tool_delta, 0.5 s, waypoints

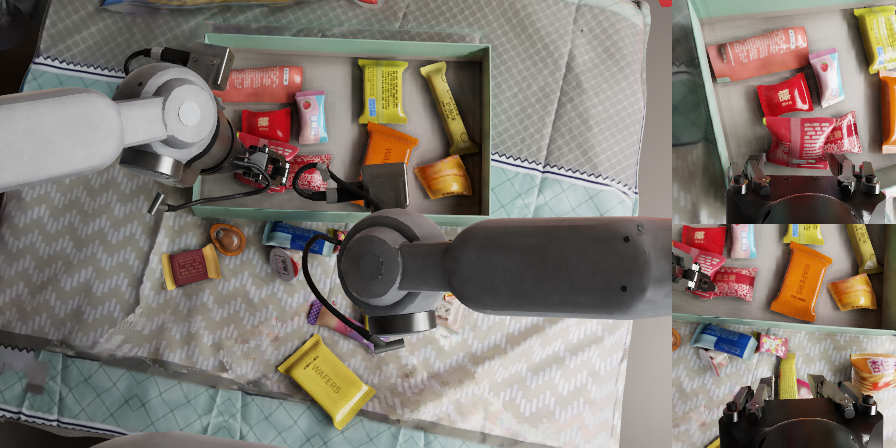R 46 1095 208, -2 98 18, 100 0 9, 37. L -96 1145 328, 23 97 8, 95 -20 -24, 68. Camera 1170, 0 97 23, 100 0 0

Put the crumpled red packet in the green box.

R496499501500499500499 L501501500500500500497
